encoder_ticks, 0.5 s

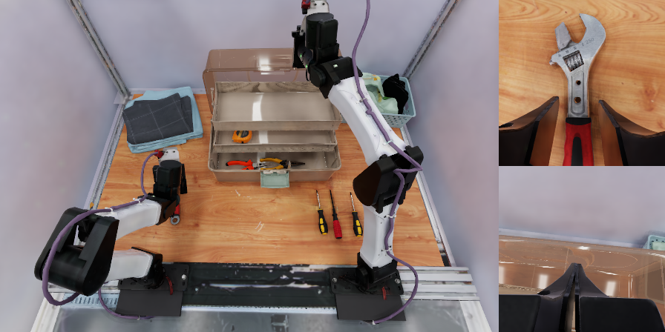R joints 23 119 129 -26 14 4, 569 -110 343, 95 13 -29, 13 -99 0, 0. L joints -15 76 19 18 -27 -9, 302 297 32, 77 26 -58, 21 -97 -16, 44. Camera -114 12 854, 50 2 -86, 2 -100 -2
2309,3401,3511,1755,2212,2095,0,1877,2911,2268,2254,1741,1949,44

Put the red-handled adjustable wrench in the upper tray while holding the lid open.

2310,3403,3513,1741,2207,2095,0,1882,2949,2255,2302,1737,1951,44
